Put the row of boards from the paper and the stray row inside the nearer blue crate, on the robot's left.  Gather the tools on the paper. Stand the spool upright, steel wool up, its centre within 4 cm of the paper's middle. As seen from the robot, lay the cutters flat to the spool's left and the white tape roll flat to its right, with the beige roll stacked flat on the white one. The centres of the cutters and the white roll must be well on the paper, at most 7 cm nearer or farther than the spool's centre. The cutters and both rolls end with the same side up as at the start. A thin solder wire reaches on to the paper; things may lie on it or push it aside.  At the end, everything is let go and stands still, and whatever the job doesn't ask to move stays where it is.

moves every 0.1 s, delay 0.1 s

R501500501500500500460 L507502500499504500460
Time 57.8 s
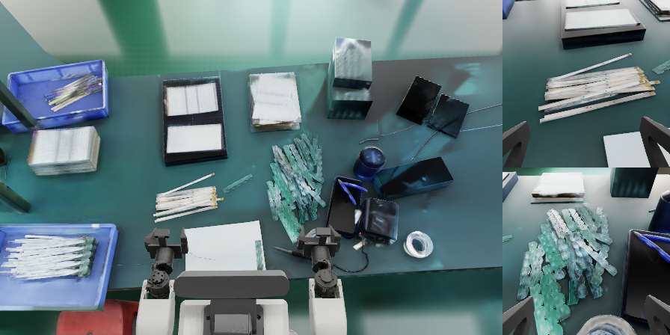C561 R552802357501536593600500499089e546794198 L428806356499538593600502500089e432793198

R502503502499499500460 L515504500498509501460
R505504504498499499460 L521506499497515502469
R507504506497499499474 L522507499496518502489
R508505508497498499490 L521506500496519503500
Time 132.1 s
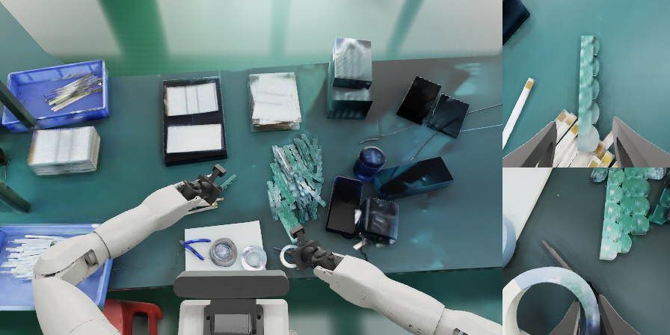C561 R534822343474586544587501550015e634751257 L465828405534581547574508434045e372753307

R457498501 L500502499
R457500501 Le499494505
R458501502 Le499493505
R460502501e476524519 L500497502
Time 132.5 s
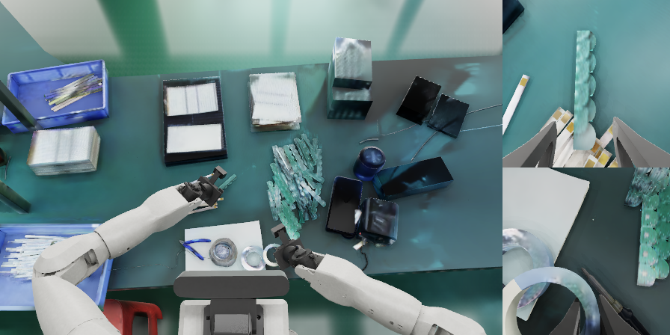C561 R519822343473585544586501550015e626762261 L465831404534582546574508433045e372752307

R474501501e487510518 L499497503
R481502504
R488504509 L499503498
R486509505 L500502498
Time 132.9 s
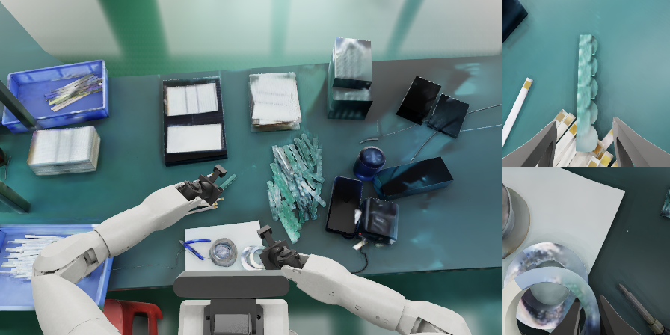C561 R511824343472586543586502551015e620767266 L465829405534582547574508433045e372751308

R482508499
R489504499e496501510 Le499494504
R495504501e500496511 Le499493505
R498504504 L500498501
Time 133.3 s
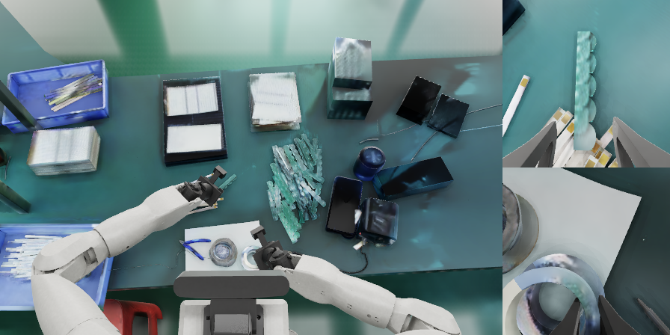C561 R505827342471586543586503551015e616771268 L465830404533582547574508433045e371751308

R501505506 L500498502
R499507503
R498506501 L500502499
R497506499
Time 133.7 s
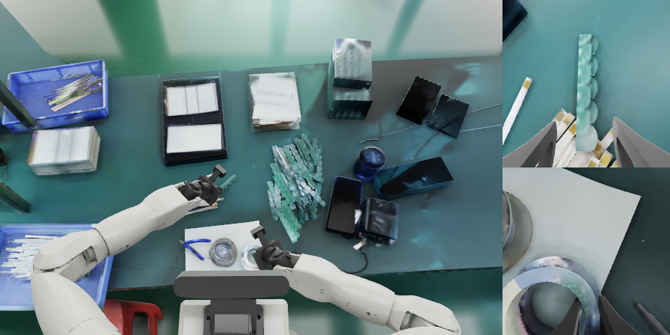C561 R506829343472586543586502551015e616770270 L465829405534582547574508433045e371750309

R497504499e500497507
R498503500500499500522e502495508
R500500503501499499522
R502498506501501499518
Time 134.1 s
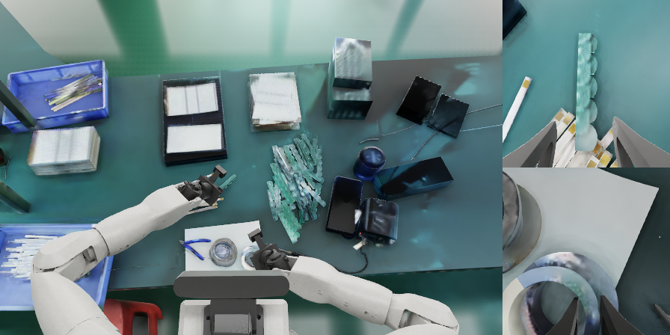C561 R504830342471586542585503552033e616770271 L465829405534582547574508433045e371749309

R502500503 Le500496503
Le500496503
hold
L500498501
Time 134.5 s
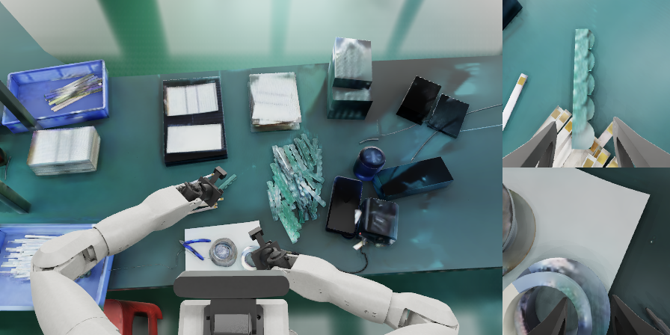C561 R504830343472586544586502551035e616770272 L465830405534582547574508433045e371749310

hold
L499502498
hold
hold
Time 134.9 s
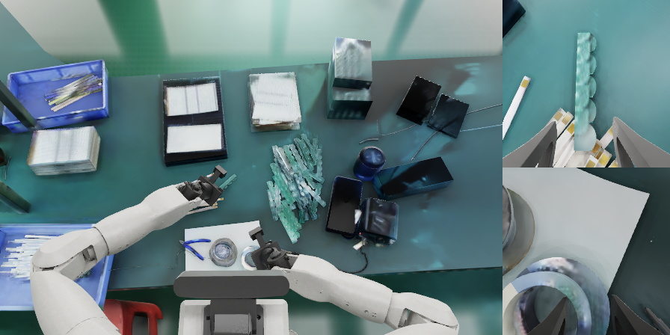C561 R504830343472586543586502551035e616770272 L465829405534582547574508433045e371749310

hold
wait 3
R501491500 L505505505
R500483500 L510510509
R502471499 L515518514
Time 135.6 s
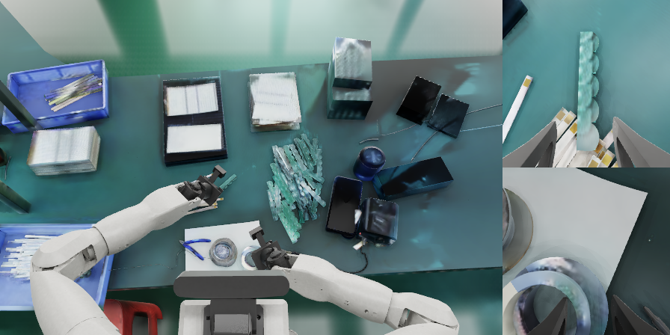C561 R505828343473586543586502550035e617769272 L464831407532582548575508434045e373749311

R505465498 L522522514
R513465497 L518520510
R516471496e520476502 L512514505
R514482495e518478503 L507509501
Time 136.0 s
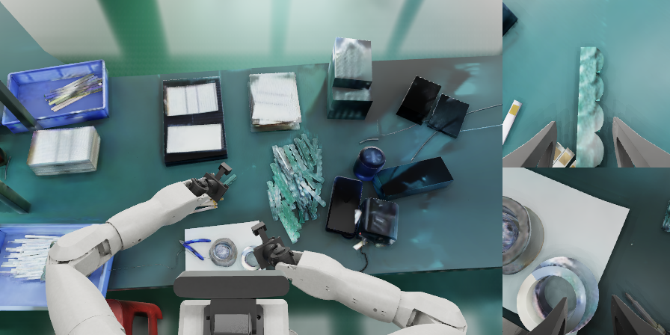C561 R508816342472586543586502551035e620764272 L471837411534581547574508434045e380752314

R513485498 L502507501
R513486499 L502504501
R511489496 L502504500
R510491496 L505503499
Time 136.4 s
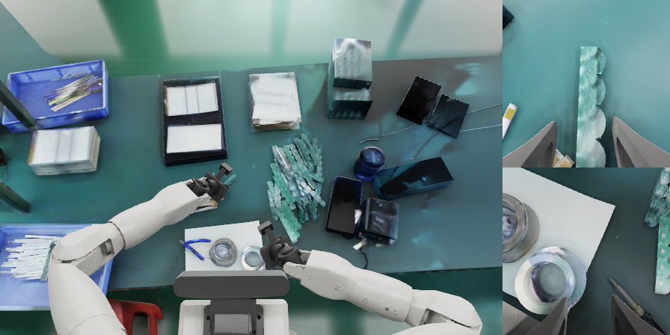C561 R512811341473586543586501551035e625759272 L470838412533582548575508434045e381753315

R508493497e511484501 L505503498
R506493497e510484503 L504503498
R506492500 L503503499
R506491502 L503504499
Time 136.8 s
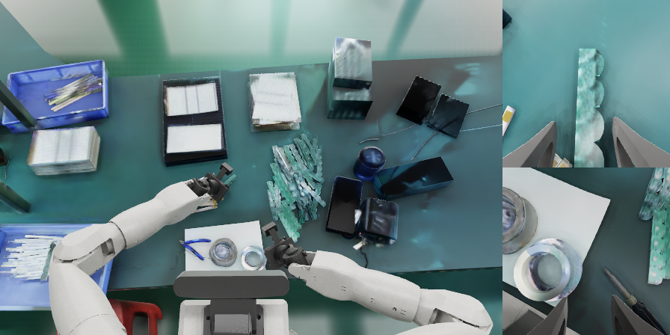C561 R515809340473586543586502551035e629754272 L470839412533581548575508434045e381753315

R504495499 L503503499
R503496498 L502502499
R502496499e506489503
R501497499e504491503 L501500500499500500471
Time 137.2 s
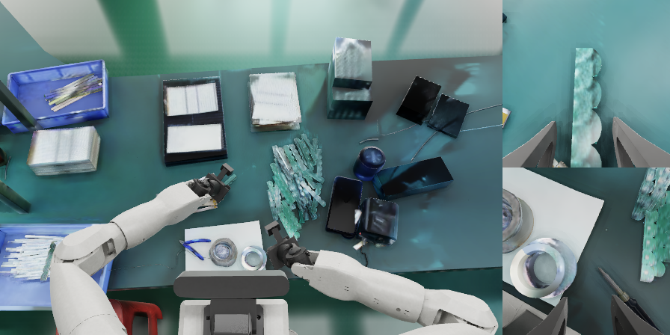C561 R517808340473586543586501551035e630751272 L471839412533582547574508434045e382753315

R501496502 L501501499499500500471
R500496502 L501500500500500500483
L500500500500500500495
L500500499499500500495
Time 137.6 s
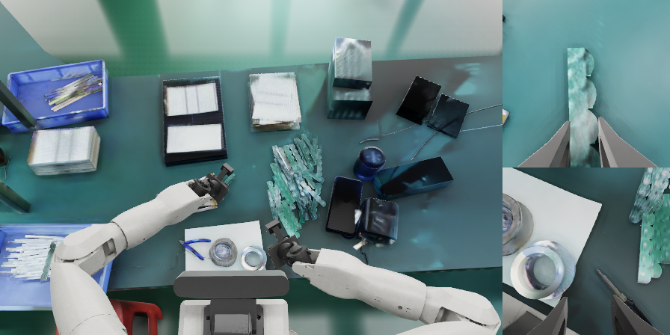C561 R517806340473586544586501551035e631750273 L471839412534582547574508434022e382753315

L500500500500500500495
L500500500500500500505
hold
hold
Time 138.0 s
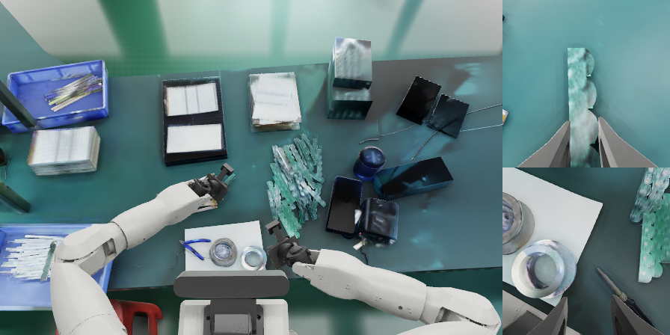C561 R517806340473586544586501551035e631750273 L471839412534582547574508434022e382753315

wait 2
L500495500
L500490500
L498484500
L497478500
L488471499
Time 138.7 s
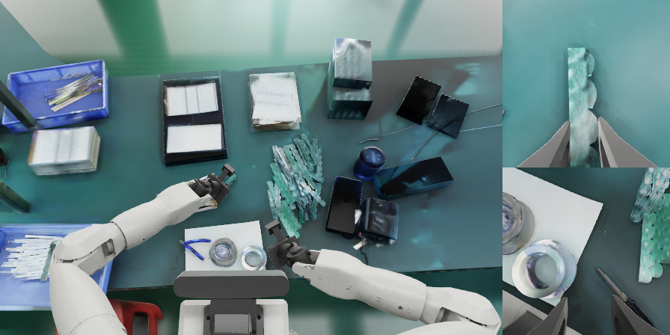C561 R517806340473586544586502551035e631750273 L472837411534582546574507433022e381753315

L480467496
L472473490500498500500
L465480488500496500500
L462488485500495500500
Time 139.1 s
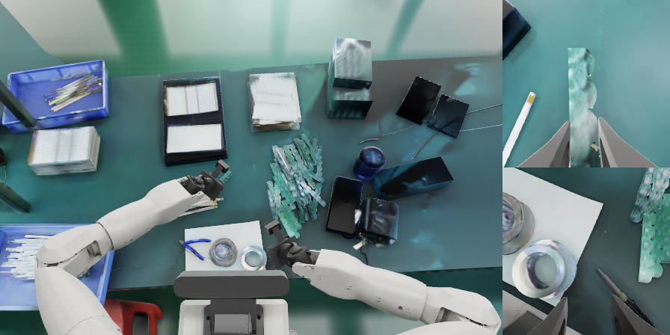C561 R517806340473586544586501551035e631750273 L464825408533581548575507435022e371747310

L462493481500495500500
L463496480500495500500
L464496479500495500500
L464495480500494500500
